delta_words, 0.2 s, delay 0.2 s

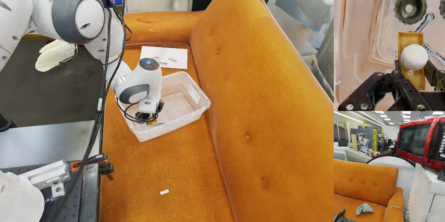R -76 869 616, -5 100 3, 78 2 63, 39. Camera 984, 0 79 61, 100 0 0

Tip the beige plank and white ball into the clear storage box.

R left 1 down 13 away 13 tipaway 1 ccw 1 close 39
